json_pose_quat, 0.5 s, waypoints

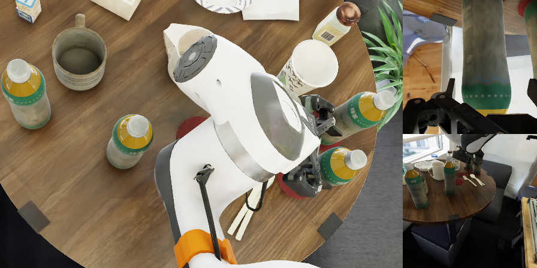R 562 -194 145, -27 -78 -57, 94 -33 1, 89. Camera 446 202 848, 22 -24 -95, -6 -97 24
{"arm": {"position": [0.562, -0.194, 0.145], "rotation": [0.273, 0.723, 0.510, -0.377], "gripper": 0.089}}

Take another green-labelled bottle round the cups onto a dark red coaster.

{"arm": {"position": [0.586, -0.058, 0.243], "rotation": [0.263, 0.673, 0.635, -0.273]}}
